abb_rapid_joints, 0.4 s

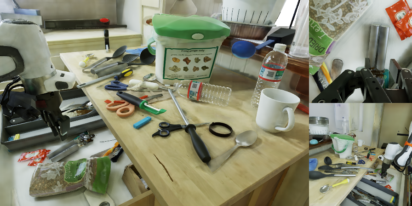R joints -5 7 -3 -161 4 174 -19, 388 -62 -103, 9 -2 -100, -12 99 -3, 37. Camera 185 -632 313, 66 58 -47, 68 -74 5
MoveAbsJ [-4.7,7.1,-3.4,-161.3,3.6,174.0,-19.0], vmax, fine, tool0;
g_MoveTo 37.3;

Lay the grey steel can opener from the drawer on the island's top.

MoveAbsJ [-4.4,15.1,-1.2,-158.7,6.4,181.6,-16.8], vmax, fine, tool0;
g_MoveTo 56.0;
